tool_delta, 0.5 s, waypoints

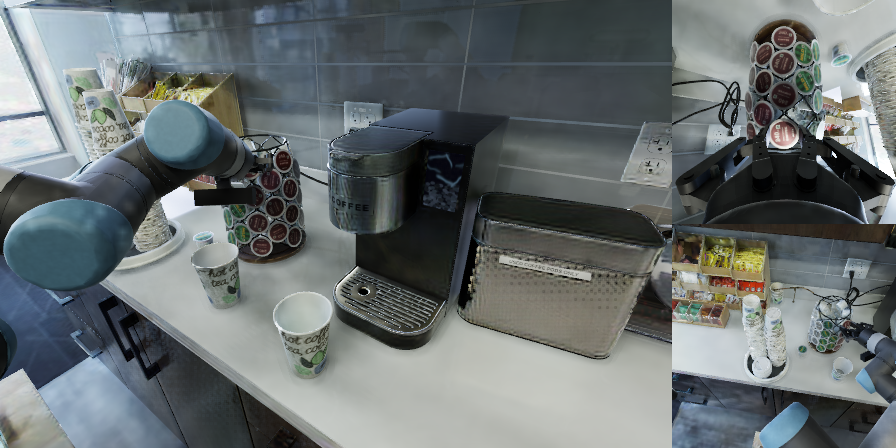R -186 212 633, -2 45 89, -100 0 -3, 43. Camera 457, -2 48 88, 100 3 0

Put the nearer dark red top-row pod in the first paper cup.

R503500471500500500477
